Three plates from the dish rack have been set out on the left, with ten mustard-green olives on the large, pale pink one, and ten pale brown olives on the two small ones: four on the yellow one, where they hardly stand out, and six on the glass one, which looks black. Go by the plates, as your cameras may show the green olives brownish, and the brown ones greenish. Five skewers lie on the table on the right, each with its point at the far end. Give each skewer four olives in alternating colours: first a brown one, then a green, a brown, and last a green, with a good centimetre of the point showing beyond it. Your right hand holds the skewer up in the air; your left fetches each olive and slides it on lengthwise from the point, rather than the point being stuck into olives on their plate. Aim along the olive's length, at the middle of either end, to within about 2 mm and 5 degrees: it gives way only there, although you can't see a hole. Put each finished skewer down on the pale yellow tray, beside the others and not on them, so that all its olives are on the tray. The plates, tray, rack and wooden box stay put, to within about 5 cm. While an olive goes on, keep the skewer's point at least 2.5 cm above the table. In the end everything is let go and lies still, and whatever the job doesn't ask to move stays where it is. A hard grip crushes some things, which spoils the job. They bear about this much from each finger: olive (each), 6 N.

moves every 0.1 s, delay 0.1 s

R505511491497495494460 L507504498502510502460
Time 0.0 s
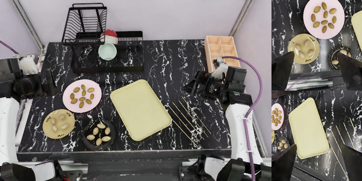C559 R559684363457555571585552511087 L410676359512574566599483501087

R509523483493490488460 L513507496503519504460
R521536476488485480460 L524519487504532505462
R532544475485483474467 L533524482507542506489
R544549474484480469472 L543534474508552506493
R551551475483477465485 L548538472510557506500
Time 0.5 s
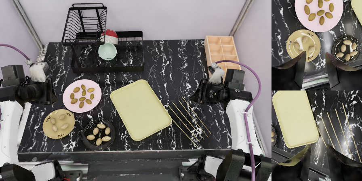C559 R564696356459571557590541515025 L415685354524577559597487478039

R553553474483476464500 L551541473512561506500
R553555473483476463500 L552543473513562505500
R546552473484477466500 L552543474515562503500
R539554471483479470500 L552543474515561501500
R527546476486482477500 L549542474513557499500
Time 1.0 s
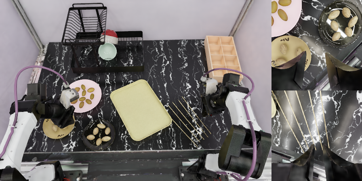C559 R580716346479593529594511532017 L433706340551579533561494421038

R519537483489485482500 L546541475511553498500
R511522492494489488500 L536535480507543497500
R507513498497492492500 L528529484505534496500
R505507501499495495500 L518516492504523495500
R503504501500497497500 L513509496503515494500
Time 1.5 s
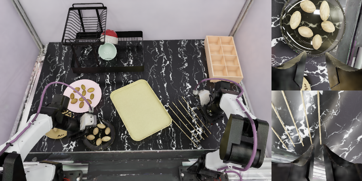C559 R585728340491599515590501544017 L445722330560580504510498401038

R502503500500497498500 L511502498502509494500
R501502499 L510499498501506494500
R501502499 L510498497501505494500
R500501499 L509498496500504494500
L509498495499504494500
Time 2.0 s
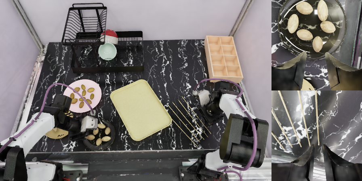C559 R585728340493599515589500545017 L446724330560580502503501400038

L509498495499503494500
L508498495499503495500
L506499496499502496500
L503499498
hold
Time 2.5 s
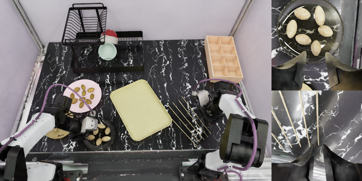C559 R585728340493599515588499547017 L448723329564577500500501400038

hold
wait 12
R500502502 L499501501
R499504505501501500500 L499502502
R497508509 L499505502500499501500
R495511513502500500500 L498507502
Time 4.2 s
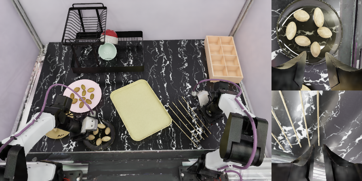C559 R585729340493599514588500547017 L448724329565576499499500400038

R495514514 L498510502
R495515514502500500500 L498511504
R497514511 L499512506503498501500
R498513510 L499512508504498501500
R499510507502502499500 L499512508504498501500
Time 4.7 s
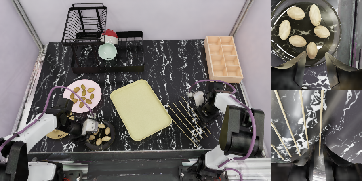C559 R583735343492599512587501550017 L448728327564576497499497400038

R500507506502502499500 L499512508503498501500
R500505505502502500500 L499510507
R500505505502502500500 L498508506
R500505505502502501500 L498505506
R500505505502502501500 L498503505
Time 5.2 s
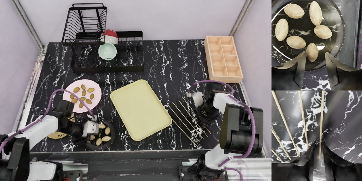C559 R583736343493599512587500550017 L448731328565576498499499400038

R500505505502502501500 L499502506
R500505505502502501500 L499501505
R500505505502502501500 L498501505
R500505505502502501500 L498501505
R500505505502502501500 L498501504
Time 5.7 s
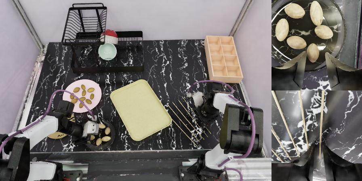C559 R583736343493599512587500550017 L448732328565576499499499400038

R500505505502502501500 L498501503
R500505505502502501483 L499501502500500501495
R500505505502502501483 L499500501499500501495
R499505504502502502490 L500500501499500500495
R497505502501502502500 L500499501500500500495
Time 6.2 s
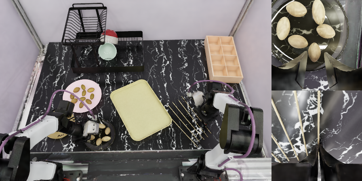C559 R584736344495599513587498550001 L448732329564577500500499400034

R497504502 L500498501500500500495
R496504502 L500498501500500500495
R497504501 L500498501500500500495
R497504501 L500498501500500500495
R497504501 L500498501500500500495
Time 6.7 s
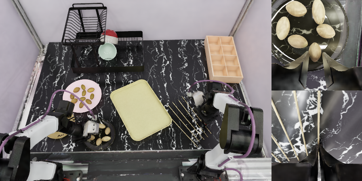C559 R584736344495599514587498549001 L448733329564577500500499400026

R497504501 L500498502500500500495
R497504502 L501498502
R497504501 L501499502
R497504501 L500499501
R497504501
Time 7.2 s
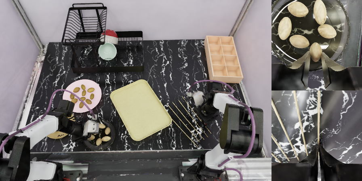C559 R584736344495599514587498549001 L448732329564577500500500400022

R495502506508499507500
R492500511516497512500
R492497510526496517500
R491493509533496521500
R493493506534496521500
R495493503532497519500
R495494503523496514500
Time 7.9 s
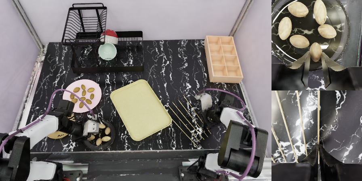C559 R584735344481589542589498545002 L448732329564577500500500400022

R495495502516496509500
R495496502508495505500
R495497502505495503500
R495497501503496502500
R496497501503497502500
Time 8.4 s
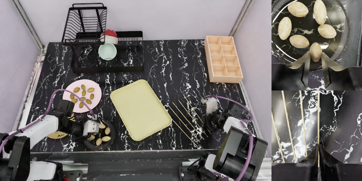C559 R583735344472579554589499546002 L448732329564577500500500400022

R497497501502498501500
R497497500502498501500
R498497500
R498497500
R499498500
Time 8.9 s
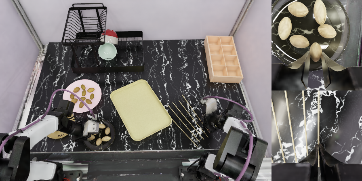C559 R583735344471578555588500548002 L448732329564577500500500400022

R500498500
R501498500
R502498500
R502498501
R502499501
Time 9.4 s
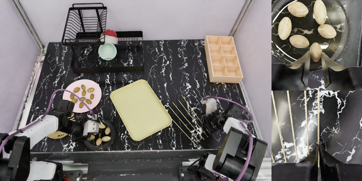C559 R582735344470578555588500548002 L448732329564577500500500400022

R502499501
R502499502
R499497497498500501500 L500500497499501500495
R497496493496500502500 L500499495498500500495
R497487495496501501500 L499494494497500500495
R499478500 L499489494497500500508
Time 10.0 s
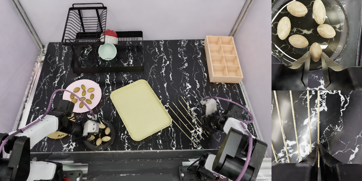C559 R581735342469579553588503548002 L448732329563577499501499400022

R494468513500498498500 L500480503502501500500
R487465521501495497500 L502474510506501500500
R468469527499489498500 L506470527515503500500
R456473530498484498500 L509470540521505500500
R445477533496480498500 L514472555529508501500
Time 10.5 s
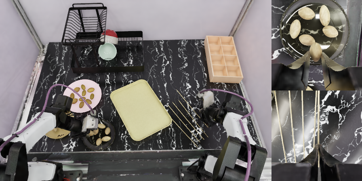C559 R575724348464578552582499557002 L448724333564577504501504400022

R441481536495478497500 L520472568535511501500
R439483536495478497500 L525472580541513500500
R439483536495478496500 L528472587544513499500
R439482537496478496500 L528471590546513498500
R439482539496478496500 L530466592548514496500
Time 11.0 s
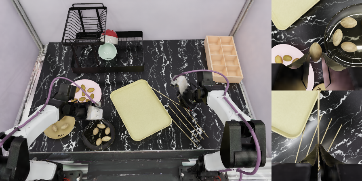C559 R550715363449579534556501583002 L455716355566572523490538408022

R443484538498479496500 L530463592549513495500
R446485537499480496500 L531461591549513494500
R458489529500484497500 L530463583545512493500
R466491524501488497500 L530464577543512492500
R480497511500493498500 L530468560537511492500
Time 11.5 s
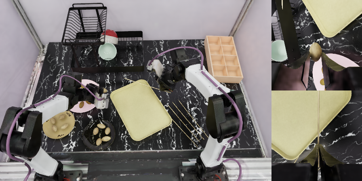C559 R529708379444580520534500594002 L462713384571556542482573434022

R488499505500496498500 L529471545532510492500
R493502501499497498500 L527475525524509493500
R495502502 L526476513520508494500
R495501503 L523478505515507495500
R495501503 L521481501513506496500
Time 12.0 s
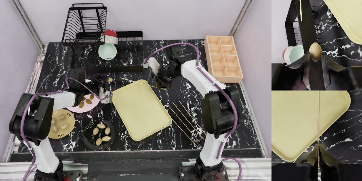C559 R527707381444581517530500595002 L468711397577542549483587453022

R495501503 L516487499509505497500
R495501503 L512490499507504498500
R497501502 L510493498506503498500
L509493498506503498500
L509493498506503498500
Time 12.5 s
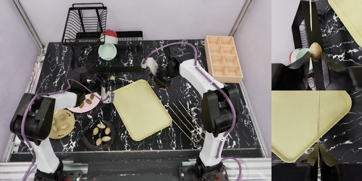C559 R525707381444581516528500596002 L471708397578538549483589458022

R502500501 L509495497505503499500
L508496497504503499500
L505499496502502499500
L502500498
hold
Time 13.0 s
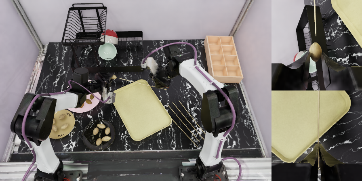C559 R525707381444581517528500596002 L473707397580535549484591462022

hold
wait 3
L502502500500501500500
L505502500
L508503500500502500500
L510501501
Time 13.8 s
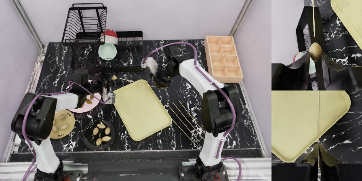C559 R525707382445582517528500596002 L474708397581535548484591462022

L508498502
L505495503
L502493505
L502492505
L501493505
L502493505
L501493505
L501493505
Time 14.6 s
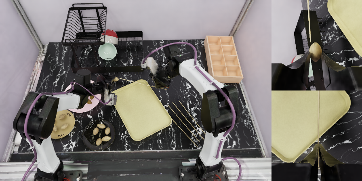C559 R525707382445582517528500596002 L476709396581535546483591461022

L501494504
L501496503
hold
hold
hold
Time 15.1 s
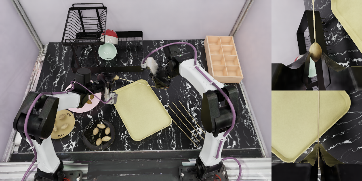C559 R525707382445582517528500596002 L476707397582534547483591463022

hold
L502501499499501501500
L504501497
L506501497
L506503495
L507503497499499500500
L507502498498497500500
L512503496
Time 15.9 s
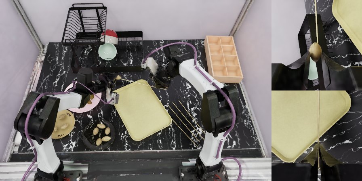C559 R525708381445582517528500596002 L479707396582534546483592464022

L516503493498499499500
L513502494
L507501497
hold
hold
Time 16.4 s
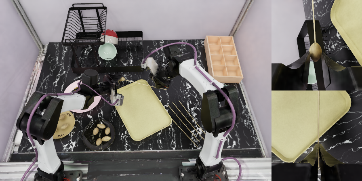C559 R525708381445582517528500596002 L484708394582535546482591463022

hold
hold
hold
hold
L499501499
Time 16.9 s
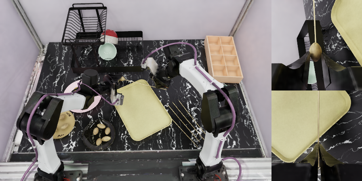C559 R525708381445582517528500596002 L484707395582534546483591463022

L499502499
L499502499
L499502498
L499503498
L499503498
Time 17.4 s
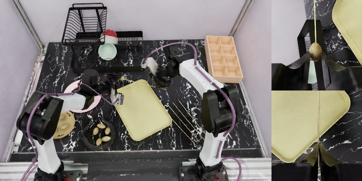C559 R525708382445582517528499596001 L483707395582533547484591463022

L499503498
L499503498
L499503499
L501502499499498500500
L503502500499497500500
L511501498499497500500
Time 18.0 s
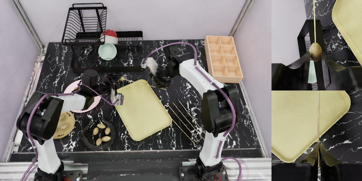C559 R525708381445582517528499596002 L483707395582533547484592463022

L518501496
L527501493
L532501491
L532500492499500500500
R499499502 L530499493
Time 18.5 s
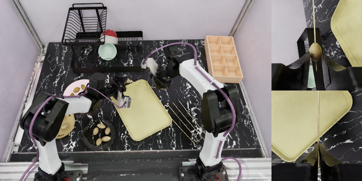C559 R526708381445582516528501596002 L492708391581534548483591463022

R498498504 L522497497
R498497505503500501500 L518497499499500499500
R498497505503500501500 L510496499499500499514
R498497505503500501500 L506495498499500499509
R499497505 L500496491497500499506
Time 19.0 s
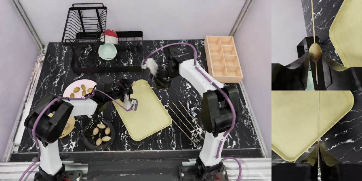C559 R526708381445582516528501596002 L498709388581535547483591463029

L494497485495498500500
L481501476488495502500
L471504469483491504500
L454509470475485505500
R500500498 L441513474471480506500
